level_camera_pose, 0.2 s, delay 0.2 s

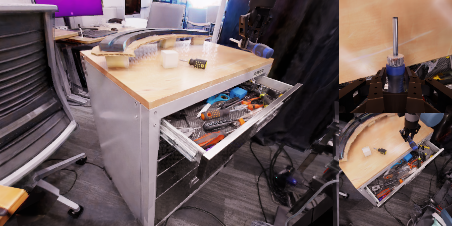R 287 103 615, 0 100 0, 90 0 44, 32. Camera 186, 4 56 83, 100 -8 0
R572526404500600500590500544032

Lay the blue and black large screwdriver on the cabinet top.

R563538428501600500576500565000
